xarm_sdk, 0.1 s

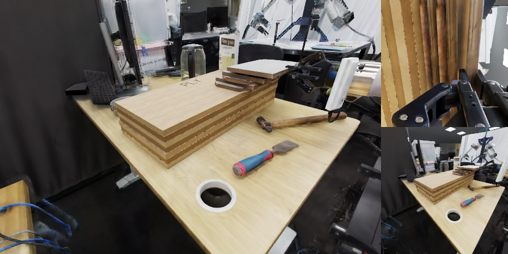R 469 -137 196, 99 12 -1, 2 -5 100, 15. Camera 164 513 357, 70 -51 -50, -61 -79 -4
arm.set_servo_cartesian([469.4, -136.7, 195.9, 90.8, -3.0, 96.6])
arm.set_gripper_position(145)

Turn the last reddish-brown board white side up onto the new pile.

arm.set_servo_cartesian([489.0, -151.3, 189.8, 89.9, -0.1, 96.1])
arm.set_gripper_position(0)
